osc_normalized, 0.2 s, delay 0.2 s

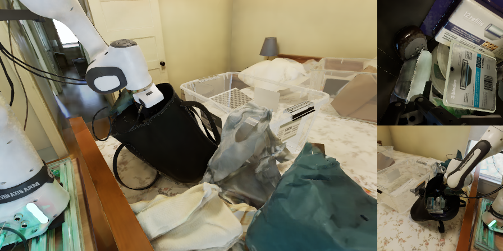R 424 79 163, 24 14 -96, 61 75 26, 84. Camera 193 -550 544, 45 75 -49, 84 -53 -5

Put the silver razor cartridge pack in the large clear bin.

[0.011, 0.007, -0.036, 0.000, 0.000, 0.000, -0.91]
